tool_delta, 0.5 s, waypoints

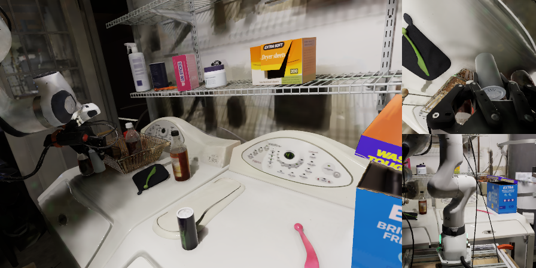R -441 293 816, 4 93 36, -99 0 13, 42. Camera 412, -4 29 96, 99 13 0

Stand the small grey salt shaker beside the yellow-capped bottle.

R458569525496503488460
